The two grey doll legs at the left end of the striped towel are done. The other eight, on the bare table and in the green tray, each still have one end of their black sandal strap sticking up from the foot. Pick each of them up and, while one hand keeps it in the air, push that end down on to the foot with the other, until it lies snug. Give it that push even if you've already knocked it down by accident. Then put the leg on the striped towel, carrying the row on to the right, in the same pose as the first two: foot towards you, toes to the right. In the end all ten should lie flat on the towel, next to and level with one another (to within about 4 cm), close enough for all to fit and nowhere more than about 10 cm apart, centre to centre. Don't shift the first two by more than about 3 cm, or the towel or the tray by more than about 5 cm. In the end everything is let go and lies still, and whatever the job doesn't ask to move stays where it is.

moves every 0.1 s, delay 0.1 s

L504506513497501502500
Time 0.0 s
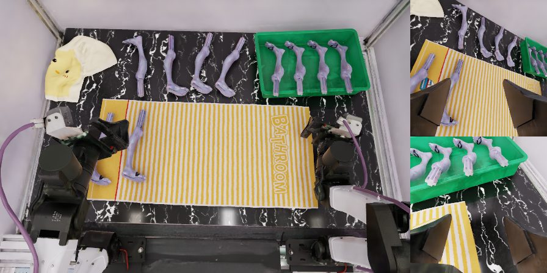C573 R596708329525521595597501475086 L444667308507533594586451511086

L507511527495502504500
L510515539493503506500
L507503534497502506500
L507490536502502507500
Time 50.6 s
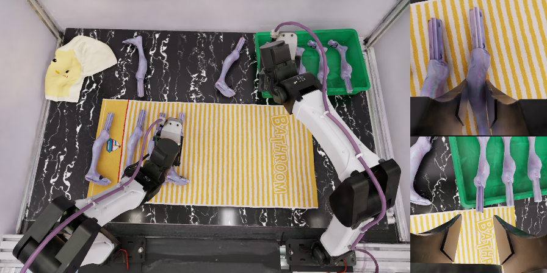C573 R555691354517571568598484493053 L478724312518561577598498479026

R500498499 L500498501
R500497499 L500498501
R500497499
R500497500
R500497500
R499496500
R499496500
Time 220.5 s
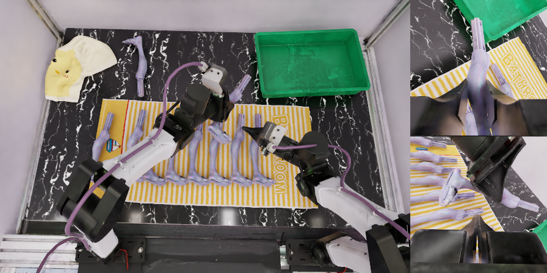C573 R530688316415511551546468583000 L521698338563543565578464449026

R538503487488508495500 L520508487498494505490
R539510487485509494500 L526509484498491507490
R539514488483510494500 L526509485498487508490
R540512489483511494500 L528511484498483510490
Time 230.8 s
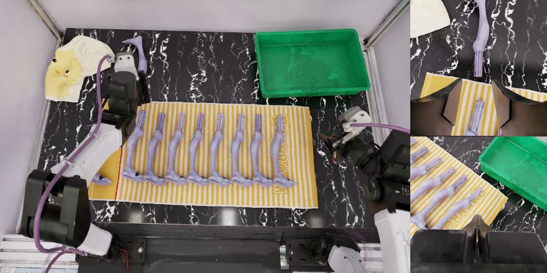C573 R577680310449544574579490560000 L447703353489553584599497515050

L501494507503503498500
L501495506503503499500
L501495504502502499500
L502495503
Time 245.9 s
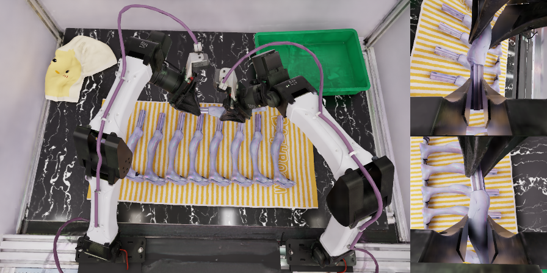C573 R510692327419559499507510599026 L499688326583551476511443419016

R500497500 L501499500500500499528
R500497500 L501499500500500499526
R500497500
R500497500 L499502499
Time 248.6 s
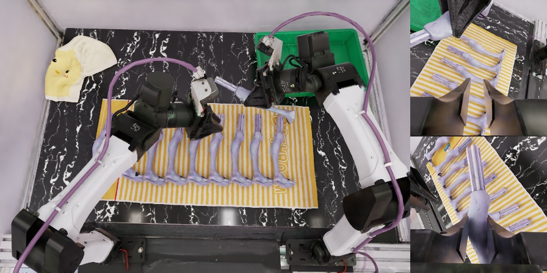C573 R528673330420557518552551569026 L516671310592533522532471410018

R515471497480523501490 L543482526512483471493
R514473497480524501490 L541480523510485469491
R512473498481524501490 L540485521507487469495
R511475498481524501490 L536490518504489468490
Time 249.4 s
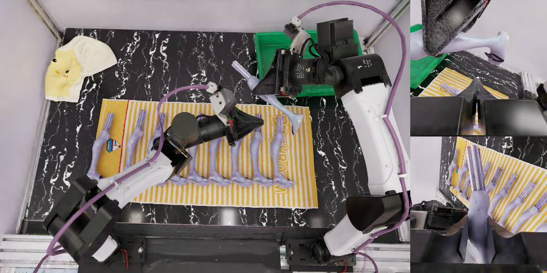C573 R532661330426561528567570524026 L540667310594484530523463410000

R506492500494509499490 L513490511501493481500
R505493500497506499490 L510488513501492486500
R505495501499504499490 L511489514501492488500
R505496501500503499490 L512493515500493490500
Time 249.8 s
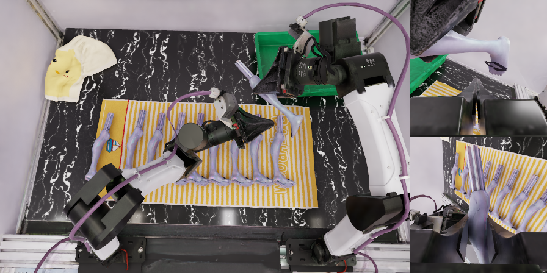C573 R533660330428563529568571516026 L545664310591473530518461409000

R505495501 L511498515499493492500
R504495501 L510501516499493493500
R503495501 L509502515499493494500
R502496500 L510501514499493494500
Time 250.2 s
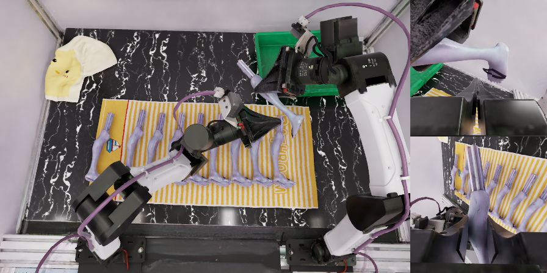C573 R534660330429563531569571515026 L548663310590469529516461409000

R501498499 L508502514498493494500
L505503514498493495500
L503504515498493495500
L501504515499493496500
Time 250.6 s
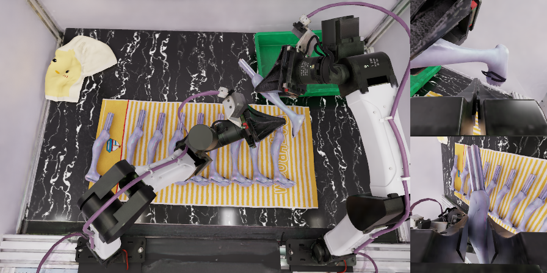C573 R534659330429564531569570514026 L550663310590468529515461409000

L501504514499493496500
L501505514499493496500
L500504514499493496500
L500504512498493497500
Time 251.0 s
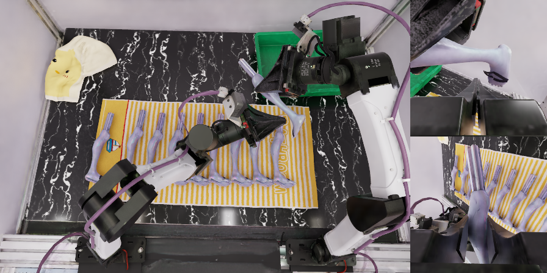C573 R534659330429563531569570515026 L551663311589466530516460410000

L499502509499495498500
L499497505500496498500
L499497502
hold
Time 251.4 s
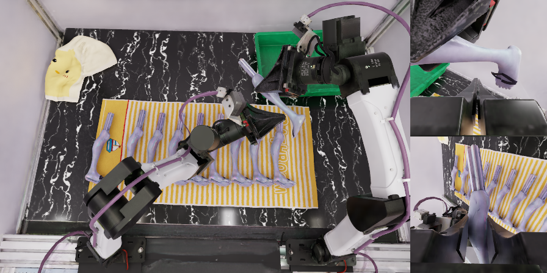C573 R534659330429563531569570515026 L550663314587465535520459411000

hold
L501502500
L501502499
L501502499
L501502499
L501502499
L501502500
L501502499
L501502499
L501502500
L500502500
hold
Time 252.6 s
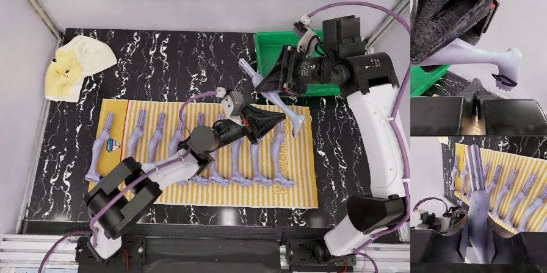C573 R534659330429563531569570515026 L550663314586465536520459411000

hold
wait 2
L504497500501501500500
L509494499502501500500
L513491499503501500500
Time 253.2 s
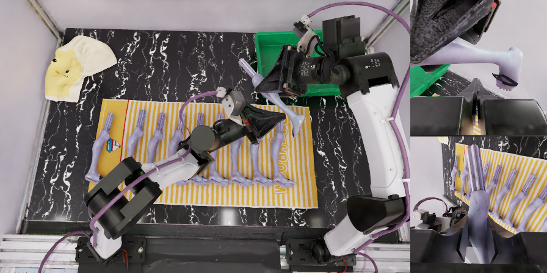C573 R534659330429563531569570515026 L551663314586465536520459411000

L516490497504501501500
L512494495503500501500
L507498494
L504501492
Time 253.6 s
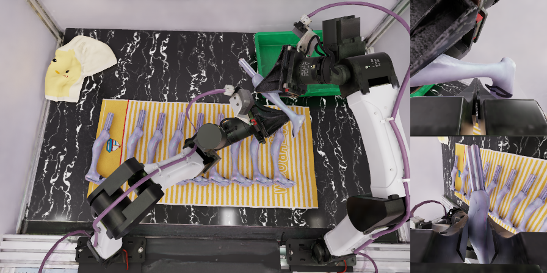C573 R534659330429563531569570515026 L555660312587463532517461409000

L502500491
L501499493
L499498493
L499496492
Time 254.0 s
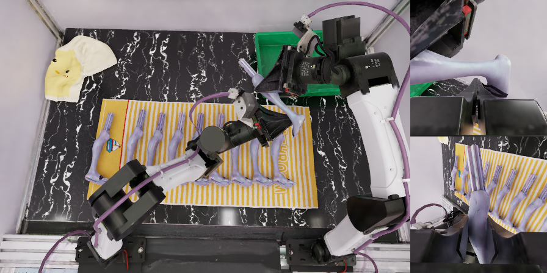C573 R534659330429563531569570515026 L557660310588464532517461409000

L498495490
L498494488
L497493489
L495493491
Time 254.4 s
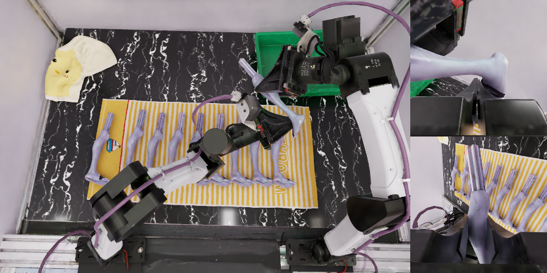C573 R534659330429563531569570515026 L558661309588465533518461410000

L494492492
L493491492
L494492492
L494491492
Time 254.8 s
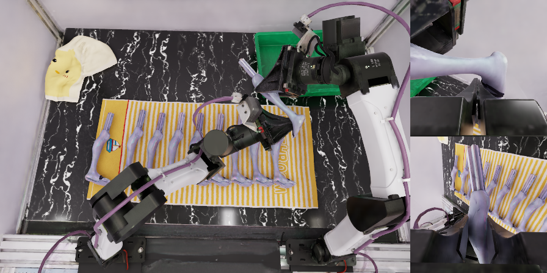C573 R534659330429563531569571515026 L558661308588465534519461410000

L495491494
L497491495
L498492496
L499493497
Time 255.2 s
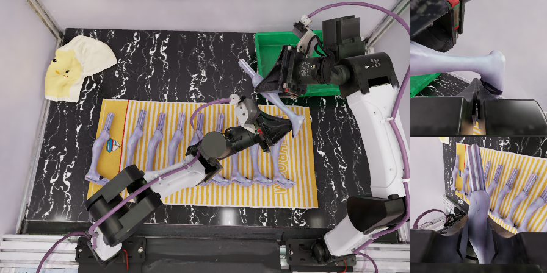C573 R534659330429563531569571514026 L557661308587466535521461410000

L499493497
L500493497
L500494497
L500494497
L500494497
L500494497
L500494497
L500494498
L500494498
L500495498
L500495498
L500495498
L500496498
L500496498
L500497499
L500497499
R500501502 L490504505
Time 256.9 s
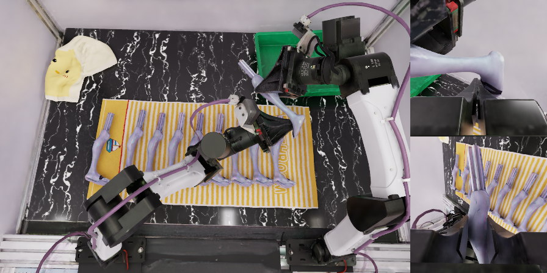C573 R534659329429563530569571514026 L557660308587465535521462410000

L481511510
R502502501501501498490 L467514509501499501500
R503503500501502497490 L457517507499498503500
R502503497500502498490 L460519509497496505500
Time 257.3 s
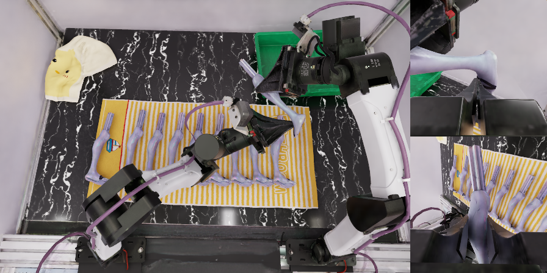C573 R535660331431564533571568517026 L551658305586460530516466407000

R506506491499504496490 L459520514493491509500
R509507486500505494490 L459524517489487513500
R511505484502506492490 L459530518487485517500
R514506484504507490490 L456533521486481520500
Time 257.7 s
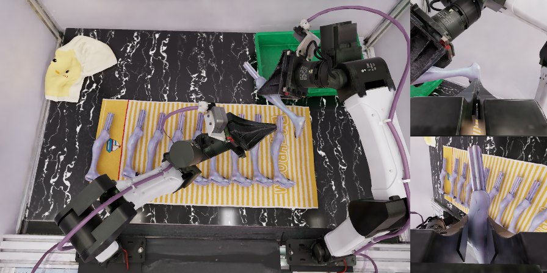C573 R539665330438569536577562515026 L538649301585457530518470406000

R516510486505508488490 L455542526485479523500
R516515486505508488490 L456554529482477526500
R509510489503506492490 L469560533482480524500
R503503494501505496490 L482564535482483521500
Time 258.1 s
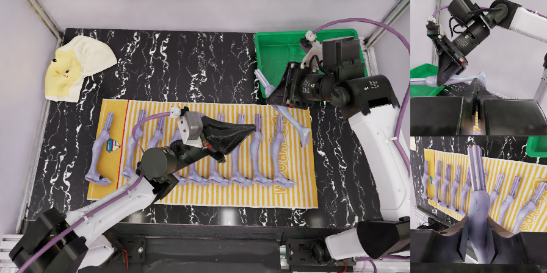C573 R545670326450575544586549514026 L525642298584461538529473408000

R498496498500503500490 L493568535482487518500
R495495496498502502490 L496570535482488517500
R494496494497502503490 L495565533484489516500
R501505491499504498490 L480564533484484519500
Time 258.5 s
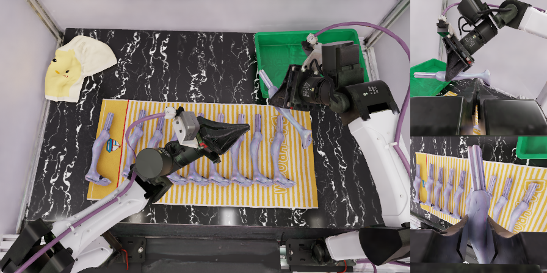C573 R546670327452575547587547514026 L524645300584465542533472410000

R509513489501506493490 L466562528484482522500
R516520488503508489490 L457550518486482522500
R521522492505509487490 L452533509490484520517
R522522497507510486490 L451528507491484520517
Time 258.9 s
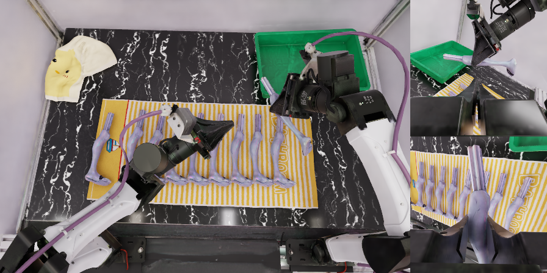C573 R549676323461578549592539511026 L514654305580481557551471419001

R523523500508510486490 L452537508489485521516
R524524501509510485490 L452547509486485523519
R524524501510510484490 L452551508485486524518
R525523502510510484490 L451550506485486523512
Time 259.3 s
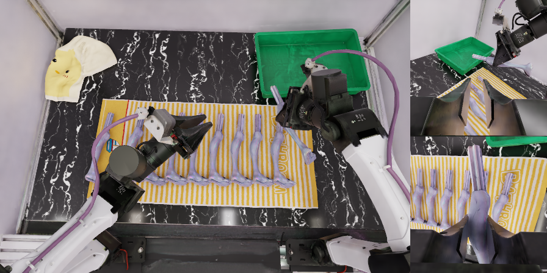C573 R555685321477580556597524506026 L500655307573492567565478427034

R525522503510510484490 L450547504485487523518
R525521504510510484490 L449545502485488522517
R526521504511511484490 L448543501484488522513
R519513504509509488490 L463537500486492517500
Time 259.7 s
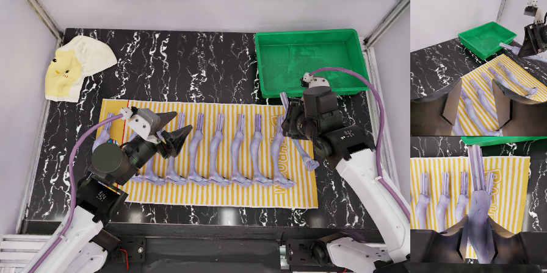C573 R562693319493578562600509500026 L485662309563507577577486438051

R520512503509509488490 L464530498485493516517
R520511504510509488490 L462522497486493515517
R523517500510510486490 L454516496486492515512
R520514500507509488490 L464510495489495512500
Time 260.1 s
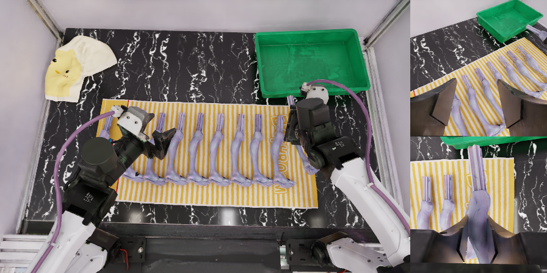C573 R567699318506574567600497495026 L472668311553522582585492448068

R521512500508509488490 L465509491487496511518
R521510501510510488490 L465510490485497511518
R524515497510511486490 L457508489484495511513
R520512497508510488490 L466507489486497509500
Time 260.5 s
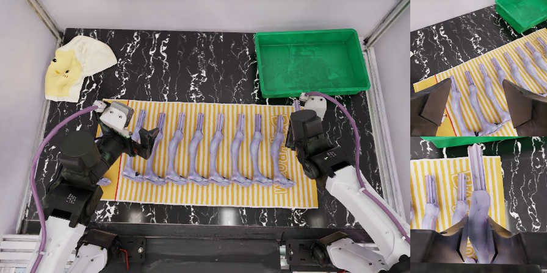C573 R571704316517569571598487488026 L460667311543531585590497456086

R520512498509510489490 L468507486485498507500
R520513499510510489490 L469507485483499505500
R520517496509510489490 L465504485483497504500
R516511498507508491490 L477504487486499503500
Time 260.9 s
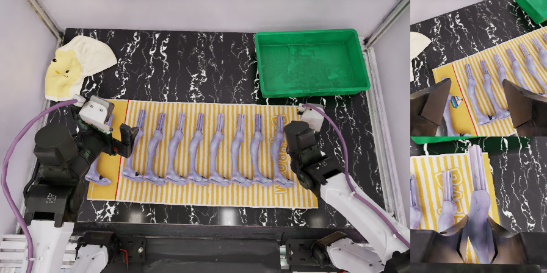C573 R576710314528562573596478482026 L447665310534540585593500463086

R512511501506507493490 L487507486487501501500
R510514502505506495490 L494509486488503500500
R510521499503505495490 L493506489489502499500
R509523497501505495490 L493504490490501499500
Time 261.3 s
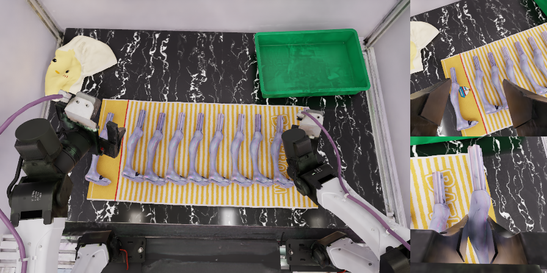C573 R578713314533557575594476477026 L442665309531546583593501464086

R507515499501504496490 L497504491491502498500
R506511501501504497490 L500505492492502498500
R506510500501504497490 L503505493493502498500
R506513498500503497490 L504504493494502498500
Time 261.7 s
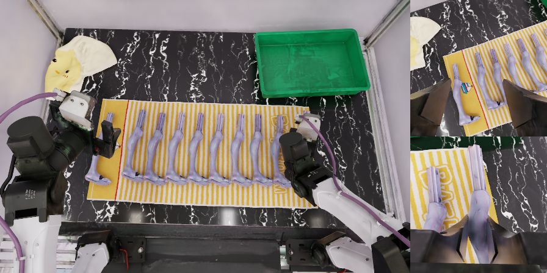C573 R578716315533555576594476476026 L440665308531548582594500465086

R507516496499503496490 L503504494494502498500
R507516496499503496490 L503503494494502498500
R506514497499503497490 L503503495495502498500
R506510497499503497490 L502504495496501498500
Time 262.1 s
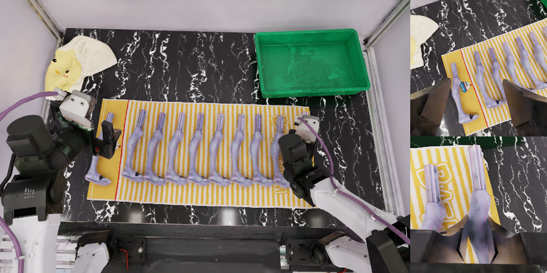C573 R578719314534555576594475476026 L441665308532550580593499463086

R506507497499503497490 L501504496497500499500
R506506497499503497490 L500503497
R506507496498503497490
R507507496498503496490
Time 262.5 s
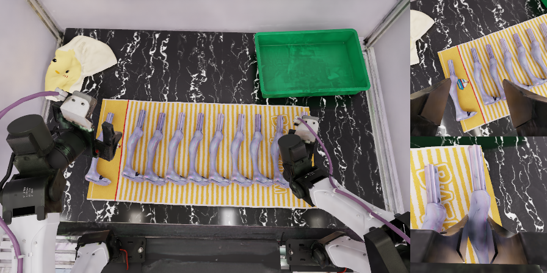C573 R578719315534555576594476476026 L441666306533552579593497463086

R506507496498503497490
R505504496499502498490
R503502498
R501501498
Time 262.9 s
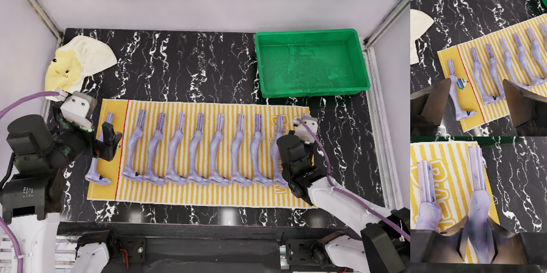C573 R580721314537555575593472474026 L441666306533552579593497463086

hold
hold
hold
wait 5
R500500500500500500521
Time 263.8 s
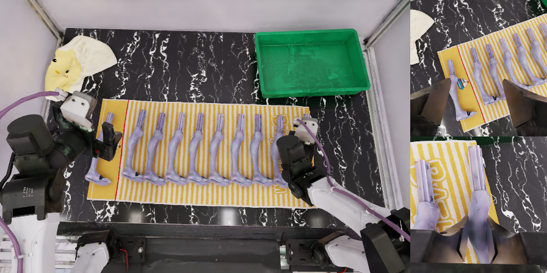C573 R580721314537555575593472474026 L441666306533552579593497463086

R500500500500500500521
R500500500500500500520
hold
hold
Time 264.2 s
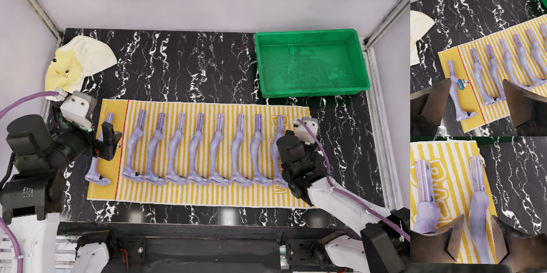C573 R580721314537555575593473474046 L441666306533551579593497463086

hold
hold
R495483494
R491467488
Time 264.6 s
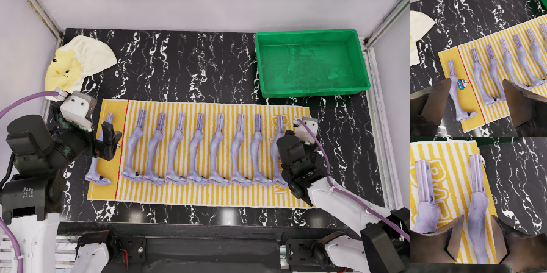C573 R580721313537555575592472474046 L441666306533551579593497463086

R496452483
R504441485501502501500
R522444484499503500516
R534452480496502499516
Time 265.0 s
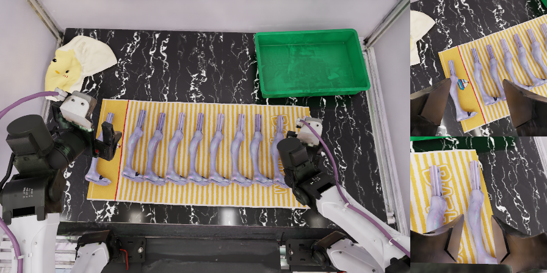C573 R578705309535553577594475474050 L441666306533551579593497463086

R543458478495501497536
R544460478495499497526
R526472485495496498518
R510484493495494499500
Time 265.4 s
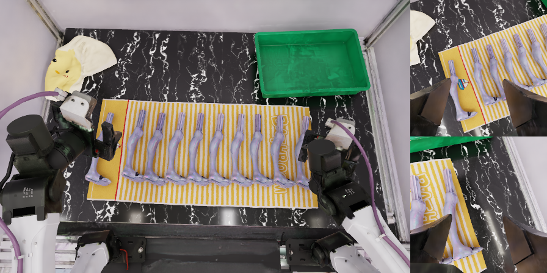C573 R593693302541552575591475467086 L441666306533551579593497463086

R498495499495493499500
R495499501495494500500
R495496503498495500500
R495495504499496501500
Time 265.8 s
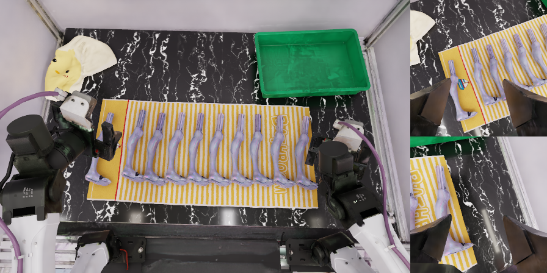C573 R593693301540555574592472472086 L441666306533551579593497463086

R496494504500497501500
R497494504
R499497502
hold
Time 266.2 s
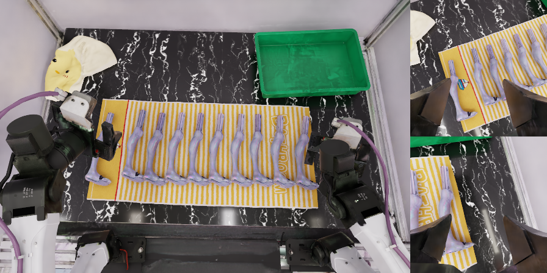C573 R592691302537555575593473475086 L441666306533551579593497463086

hold
hold
hold
hold
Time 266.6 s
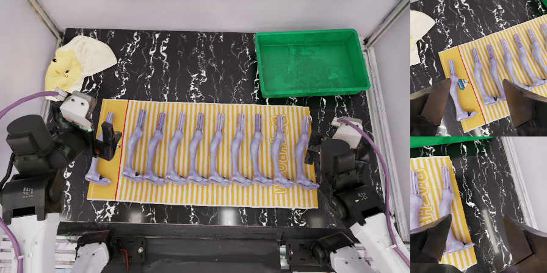C573 R592691302537555575593473475086 L441666306533551579593497463086

hold
hold
hold
hold
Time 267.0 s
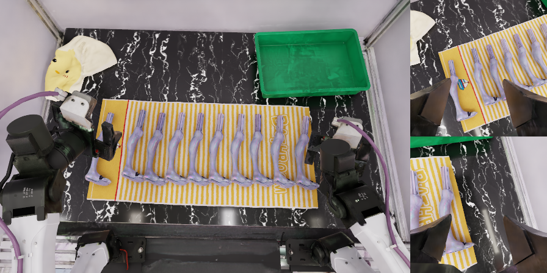C573 R592691302537555575593473475086 L441666306533551579593497463086

hold
hold
hold
hold
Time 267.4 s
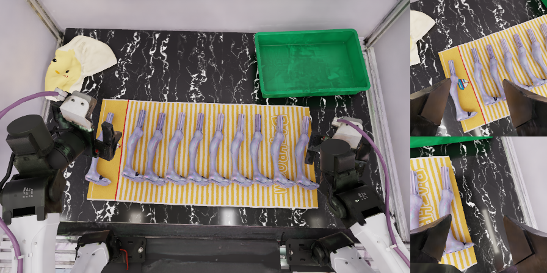C573 R592691302537555575593473475086 L441666306533551579593497463086

done
